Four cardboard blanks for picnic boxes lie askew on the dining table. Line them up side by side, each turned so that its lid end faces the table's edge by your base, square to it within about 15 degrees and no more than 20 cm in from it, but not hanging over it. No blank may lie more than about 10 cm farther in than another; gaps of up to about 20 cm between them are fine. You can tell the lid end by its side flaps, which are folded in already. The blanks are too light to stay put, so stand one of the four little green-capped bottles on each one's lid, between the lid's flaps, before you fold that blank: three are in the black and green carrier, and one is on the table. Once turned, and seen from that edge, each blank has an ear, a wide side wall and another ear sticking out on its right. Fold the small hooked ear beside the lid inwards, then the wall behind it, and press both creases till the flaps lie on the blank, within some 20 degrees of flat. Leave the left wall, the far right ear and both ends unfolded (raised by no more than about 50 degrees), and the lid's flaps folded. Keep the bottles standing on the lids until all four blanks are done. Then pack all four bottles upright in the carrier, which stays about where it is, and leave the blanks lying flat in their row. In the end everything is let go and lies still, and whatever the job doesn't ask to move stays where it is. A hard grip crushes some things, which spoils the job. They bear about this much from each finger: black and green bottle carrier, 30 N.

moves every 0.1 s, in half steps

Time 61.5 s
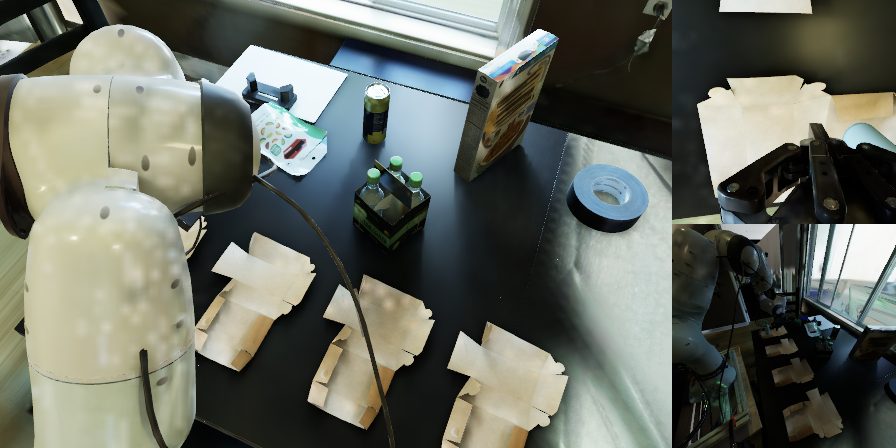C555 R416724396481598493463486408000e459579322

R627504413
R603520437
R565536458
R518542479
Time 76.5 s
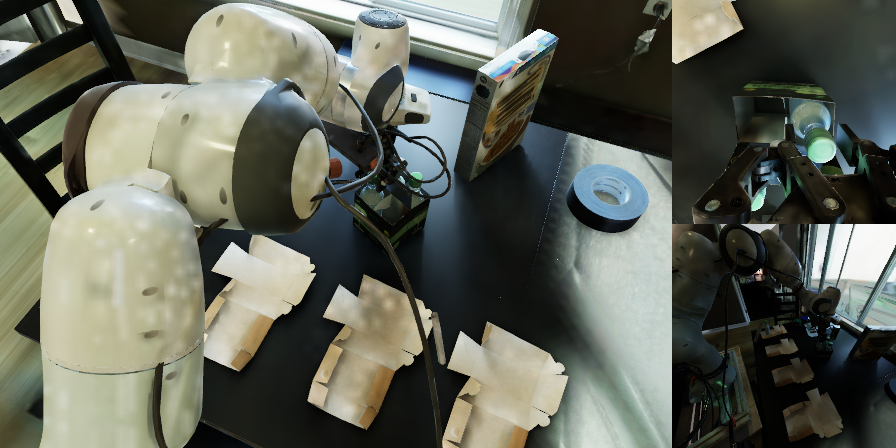C555 R518704418501600497431503573044e472582324

R507508521507496501500
R504500518507496501460
R503500517506496503460
R503502511506496503460
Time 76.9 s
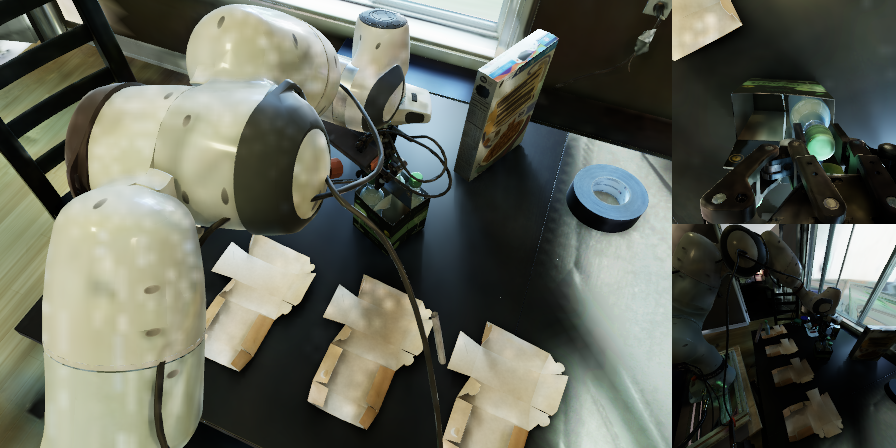C555 R518704419502600498431503573028e472583324

R501504507504496504470
R500492503501496504474
R499480501501496504474
R499454501501496504474
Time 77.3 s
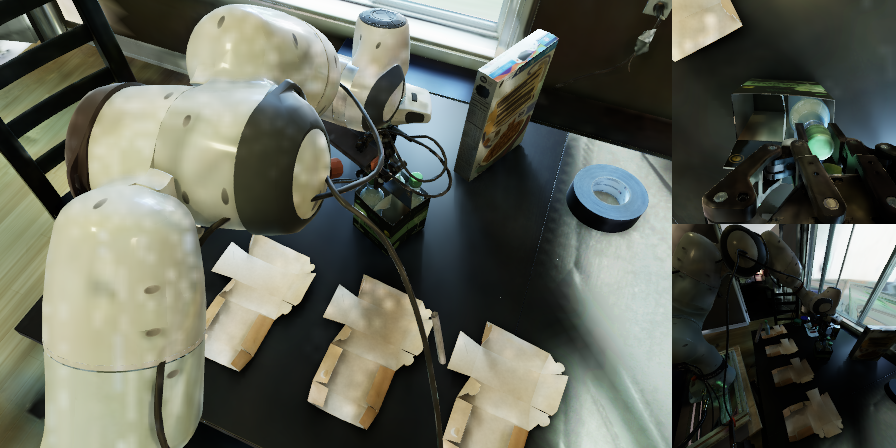C555 R518704419501600497431503573026e472582324

R499428501
R500402503
R500384500
R499374501
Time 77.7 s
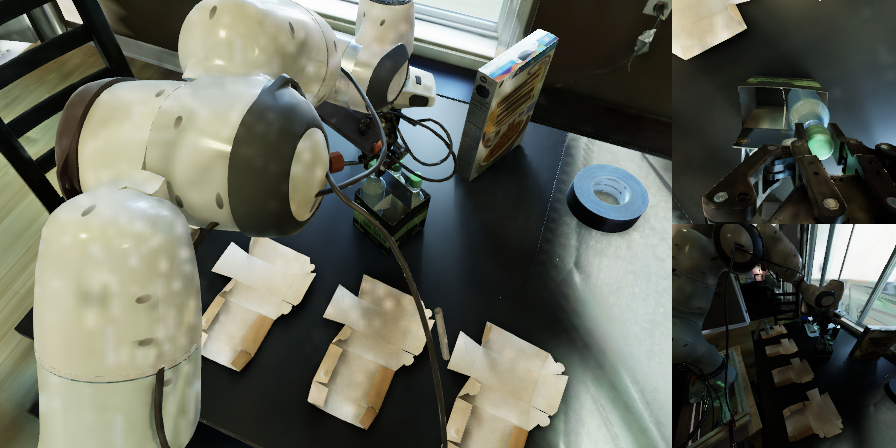C555 R519694419500600497431502572026e472579321

R497370500
R496372499
R496376499
R496380499
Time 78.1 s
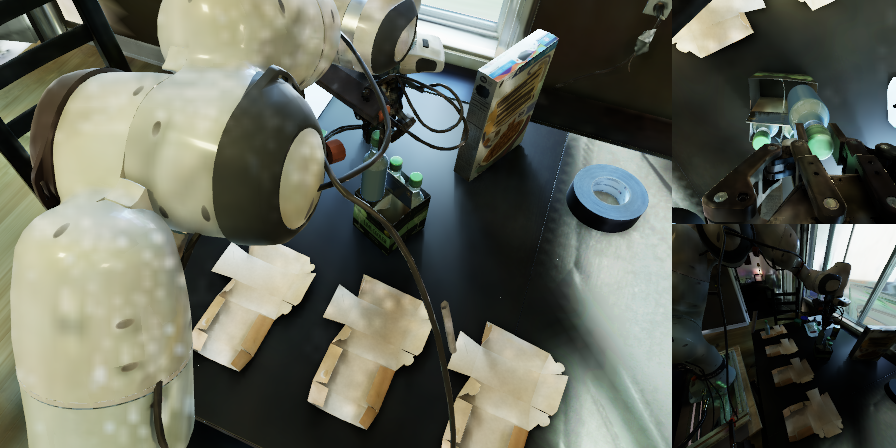C555 R519676419500600498430502572026e472573316

R496384499
R480394486
R465404470
R429424440503480500490
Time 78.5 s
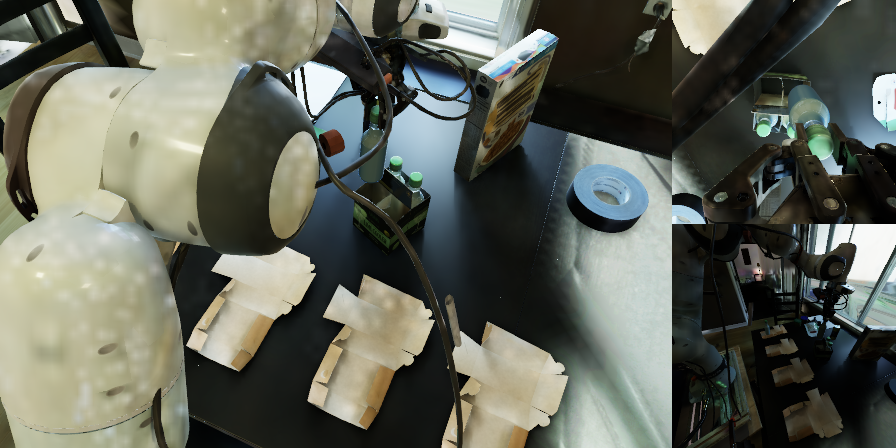C555 R517662418500600498429501571026e470568311

R400440411504462499490
R372474382503428500490
R356500364504402501490
R356536358506388503490
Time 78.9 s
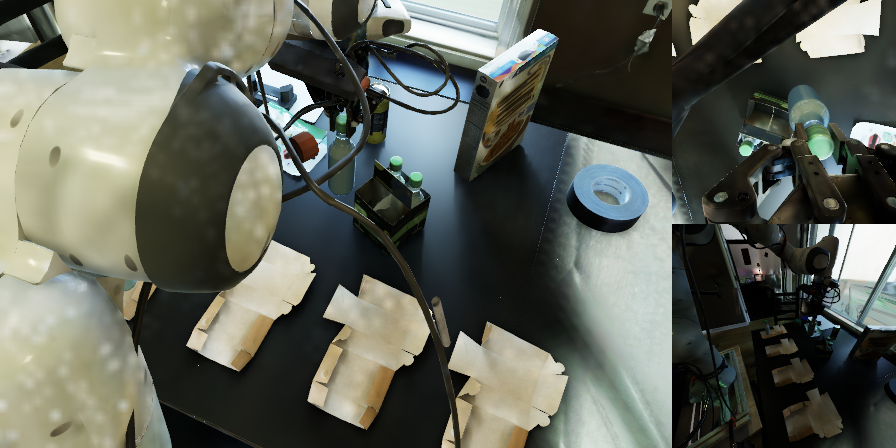C555 R500659405501600496410502544026e465559298

R362562358508382503490
R367576361508380503490
R373582364508382503490
R374580368510382504490
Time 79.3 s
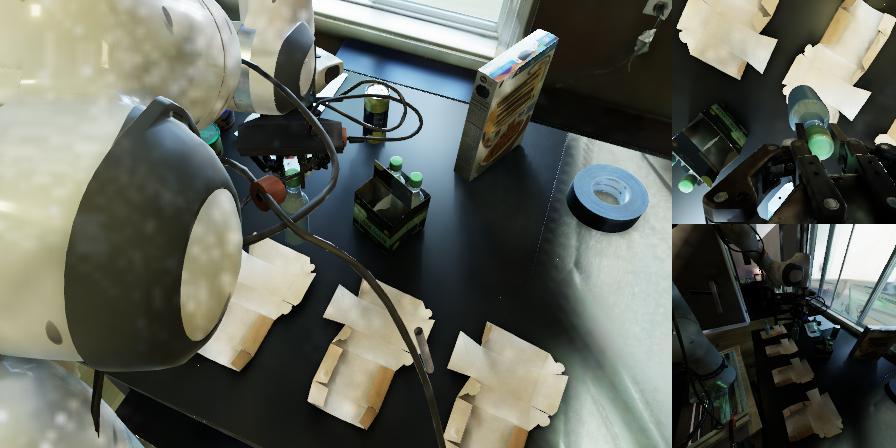C555 R483669389501600495400500494026e462553285

R376576372511382503490
R379572375511382503490
R380570380511384503490
R391568391511392503490
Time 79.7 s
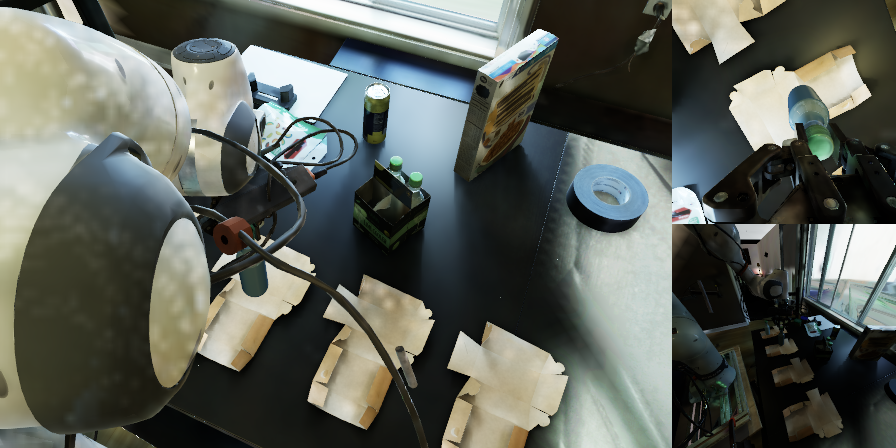C555 R462685369501600495424497435026e459551276

R404568404510400504490
R438546435511424503490
R465524462511446503490
R487502487511468503490
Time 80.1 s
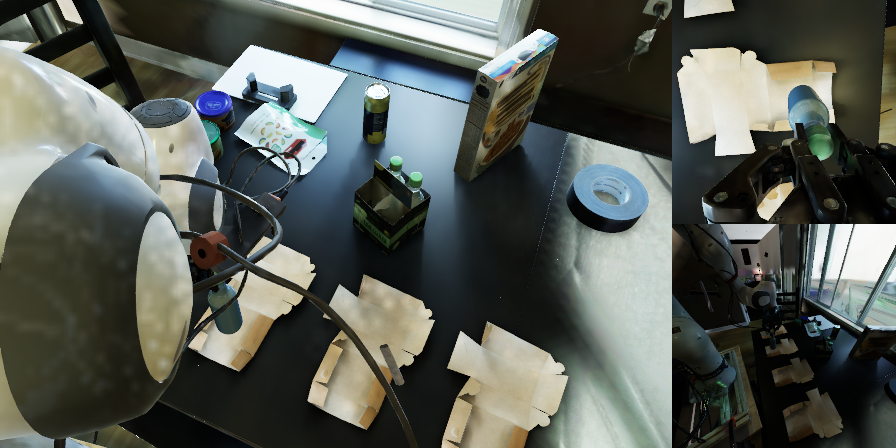C555 R452695358501600496452497412026e458550274

R496488501511480503490
R499484507510488501490
R499484507510492501490
R499484504508494503490
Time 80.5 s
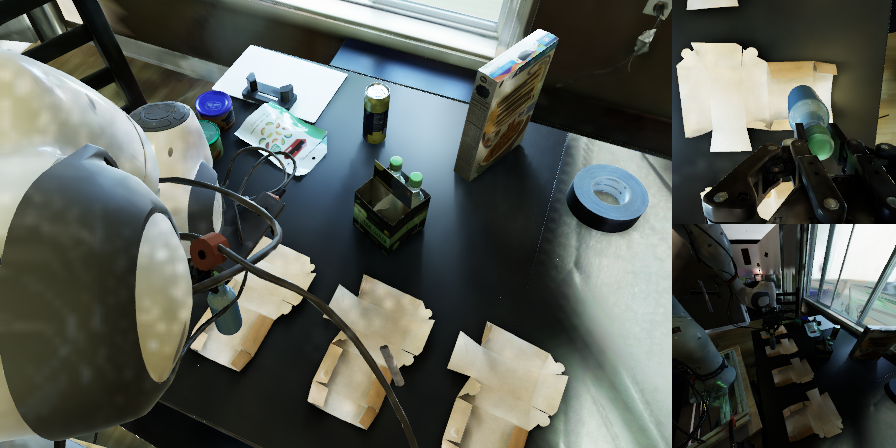C555 R452695358501600496455497411026e458550273

R499486504508494503490
R499488501508496503490
R499492499506498503490
R500496497
